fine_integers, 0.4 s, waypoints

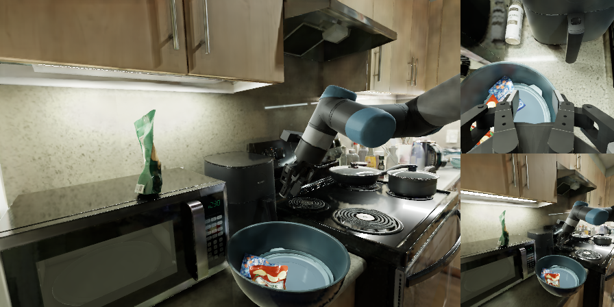R 586 -36 240, 40 17 -90, 5 -99 -16, 44. Camera 171 466 450, 81 -57 -14, -58 -81 -5
58562,-3591,24008,-29091,-289,-6153,4384

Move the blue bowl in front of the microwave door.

50305,-9365,16054,-27995,760,-5461,4399
